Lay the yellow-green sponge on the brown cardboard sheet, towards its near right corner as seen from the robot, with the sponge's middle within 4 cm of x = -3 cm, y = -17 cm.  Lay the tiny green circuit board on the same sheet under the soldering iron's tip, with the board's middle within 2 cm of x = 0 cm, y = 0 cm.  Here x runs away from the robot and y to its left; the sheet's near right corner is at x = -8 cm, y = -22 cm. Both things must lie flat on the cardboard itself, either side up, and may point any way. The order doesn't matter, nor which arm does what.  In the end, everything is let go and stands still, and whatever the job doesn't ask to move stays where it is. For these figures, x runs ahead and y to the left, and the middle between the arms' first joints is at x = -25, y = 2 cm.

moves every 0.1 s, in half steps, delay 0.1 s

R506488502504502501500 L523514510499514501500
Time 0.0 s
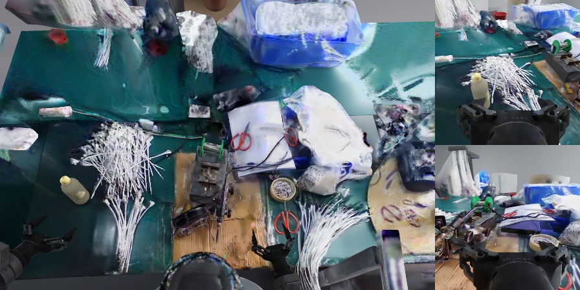C562 R543793329480527594598502520103e568741174 L382761322529561573593498464104e389726182

R510478506509506502500 L545526519496526502500
R520464510513510501500e537492506 L577548528492544503491e424442558
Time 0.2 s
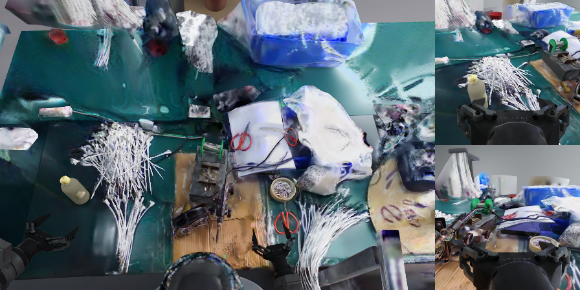C562 R544791330482524595598502518103e569740174 L387763324536562570590499455104e385723186

R526454513518512500500e550490510 L597562535492556506491e405434589
R516458509517506502500 L608570535490560505487
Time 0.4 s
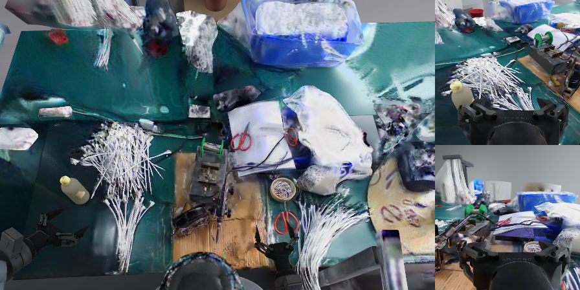C562 R547785332486517598599501514103e571740175 L397769328548565560578500438097e376718194

R515468508511506502500 L603570535492558506492
R513480506507506501500e527498508 L603568535495556506490
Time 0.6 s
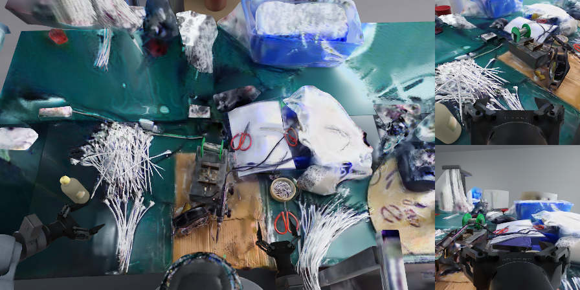C562 R549783332488513598599501512103e574740175 L409776332558567546563500422090e367714208

R510482506506504500500e536498511 L604568531496556504494
R500490503 L602570529496556504493
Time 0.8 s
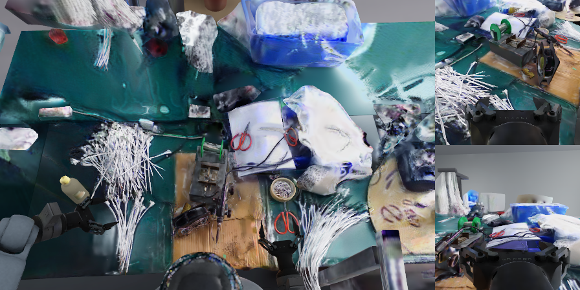C562 R550781333490511599599501510103e576739176 L420782336565568533545500411085e360710224

R499494501 L599570530496554504500
L601572528498552506500
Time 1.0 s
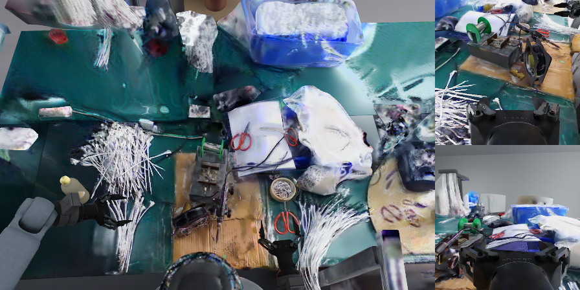C562 R550781333490511599599501510103e577739176 L432789339569570518525500403082e357707243

Re522498509 L601572528499550504500
Re526498510 L602570527497552503500
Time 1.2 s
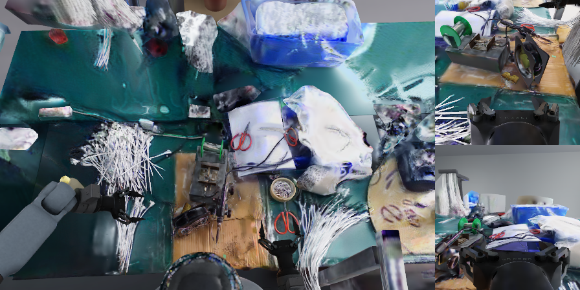C562 R550781333490510599600501510103e578739177 L443796342570571505506500400082e358704263

R497498500 L598572528497552503500
L582560525500542503500
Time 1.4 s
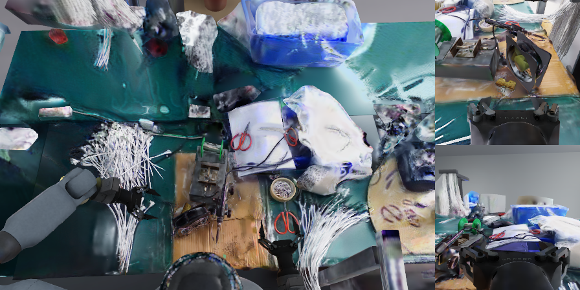C562 R550780333490510599599501510103e580739177 L454803344569571490486500401082e363704282

L562548523500530503500
L541534517501522501500
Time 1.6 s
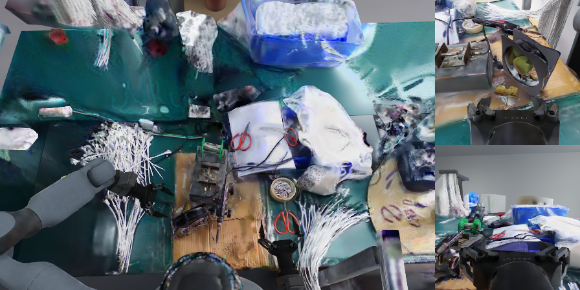C562 R550780333490510599599501510103e580739177 L461808346567572482474500403082e370706294

L528524511501516501500
L510512506500506500500
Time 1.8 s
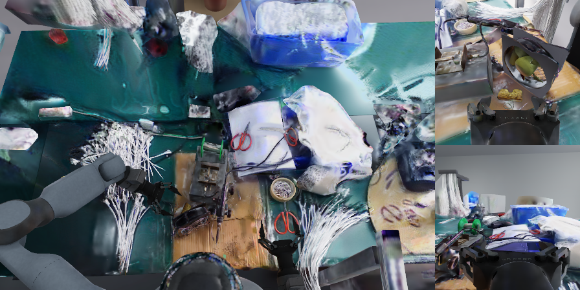C562 R550780333490510599599501510103e580739177 L464810348566572478468500405082e373707300

Re512500505 L503502503
Re512500505
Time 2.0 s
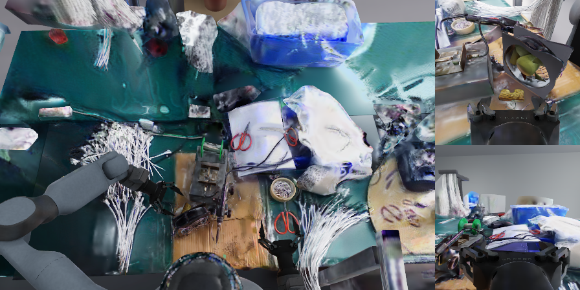C562 R550780333490510599599501510103e581739178 L465811348566572478468500405082e374707301

hold
hold
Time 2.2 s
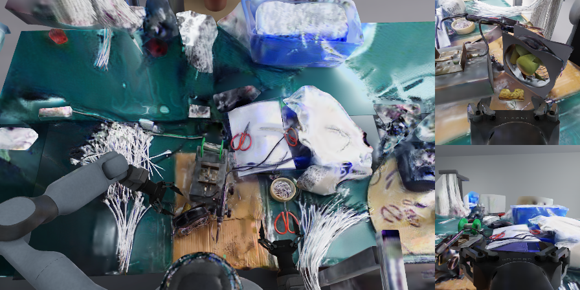C562 R550780333490510599599501510103e581738178 L465811348566572478468500405082e374707301

hold
L511510494500502500488
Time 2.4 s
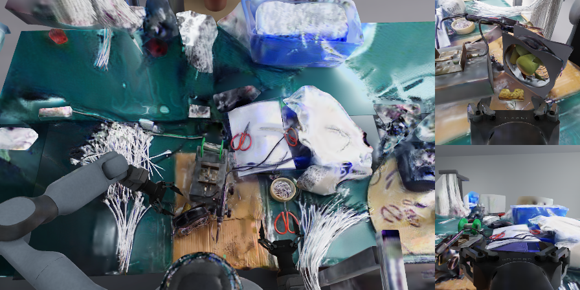C562 R550780333490510599599501510103e581738178 L465811348566572478468500405082e374708301

L521522489500504500488
L522528487499504501492
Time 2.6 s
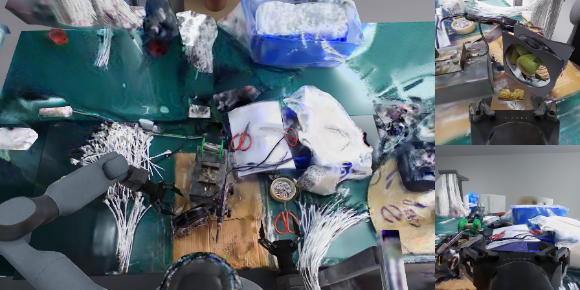C562 R550780333490510599599501510103e581738178 L467812347566572477467500406072e375708302

L515528489499504501500
L504518496
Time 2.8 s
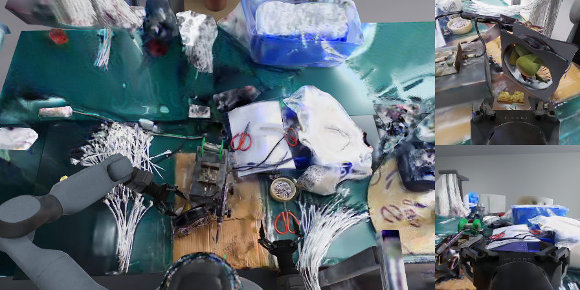C562 R550780333490510599599501510103e581738178 L469815346565572476466500406071e376710303

L500508497
hold
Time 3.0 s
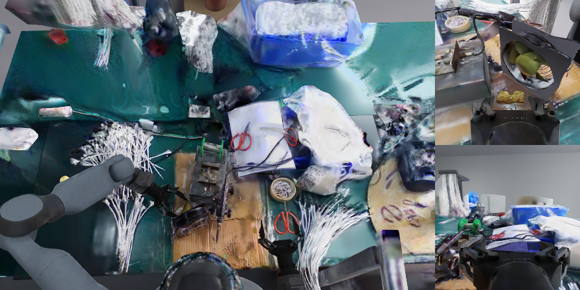C562 R550780333490510599599501510103e581738178 L469815346565572476466500406071e376710304

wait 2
L501506499
L504508498
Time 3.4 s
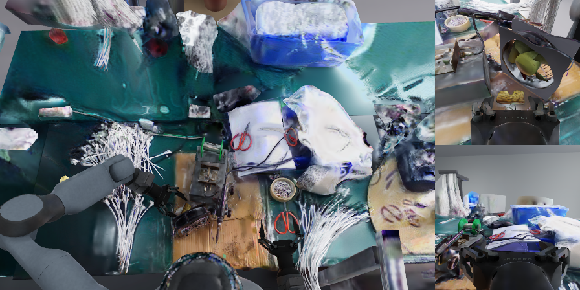C562 R550780333490510599599501510103e582738178 L469816346565572476465500406071e376710304

L505510497
L504510498
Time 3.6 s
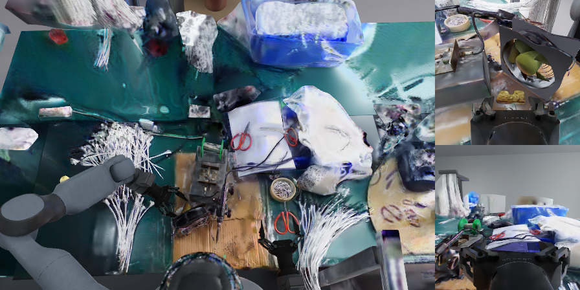C562 R550780333490510599599501510103e582738178 L469817346565572476465500406071e377711304

L503510497
L503510497e508490509
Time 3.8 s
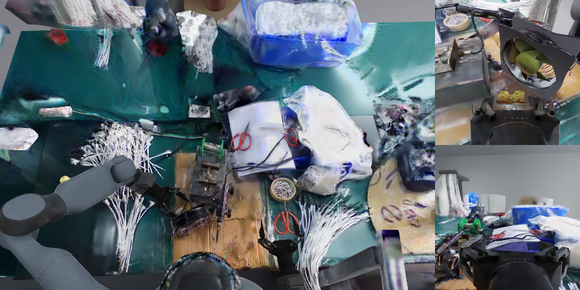C562 R550780333490510599599501510103e582738178 L470818346565572476465500406071e377711305

L504510496e509488511
L503506500
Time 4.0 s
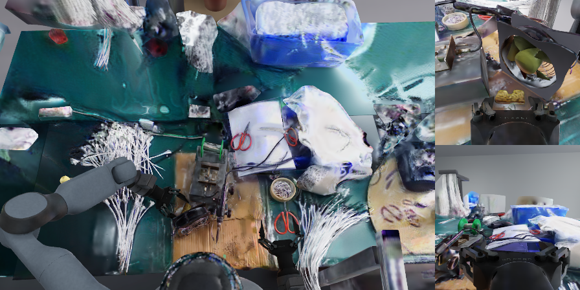C562 R550780333490510599599501510103e582738178 L470819345565572475465499406071e378710306

L504504501
L504506501
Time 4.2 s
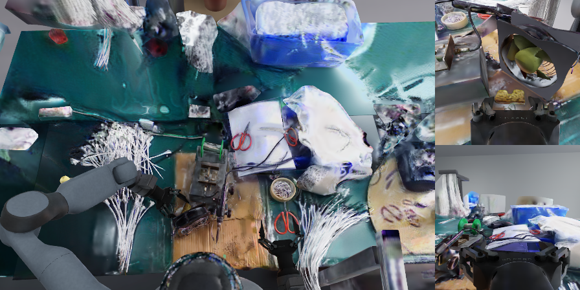C562 R550780333490510599599501510103e582738178 L470819345565572476465500406071e378710306

L504508498
L500500500
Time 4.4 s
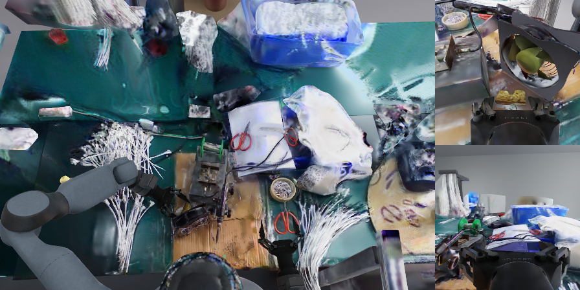C562 R550780333490510599599501510103e582738178 L471819345565572476465500406071e379710306

hold
hold
